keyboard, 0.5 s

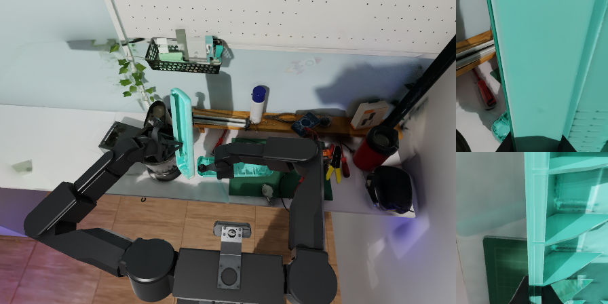R 1 1074 509, 11 99 -1, -4 1 100, 8. L -172 827 518, 78 45 44, 58 -26 -77, 24. Camera 1149, 0 86 50, 100 0 0

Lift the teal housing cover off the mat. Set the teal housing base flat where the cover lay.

R> a1 r2 w2 x8 L> a9 r18 w4 i11 e6 l3 x24
